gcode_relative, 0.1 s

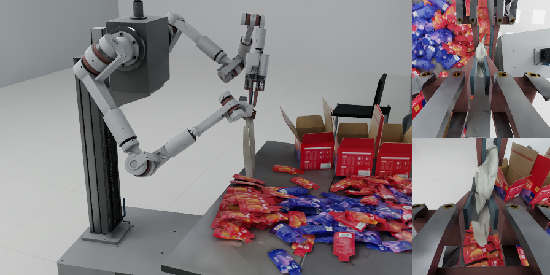R 523 -78 318, 12 88 -47, 99 -13 1, 20. L 535 -56 371, -5 -27 -96, -99 14 1, 9. Base. Camera 775 -1812 868, -22 91 -34, 97 24 0

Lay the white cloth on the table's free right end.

T1 G91 G1 X0.9 Y-0.3 Z-0.6 A0.0 B0.3 C-0.3 S0.0
T2 G91 G1 X0.6 Y0.8 Z-1.0 A0.2 B0.1 C0.2 S34.9
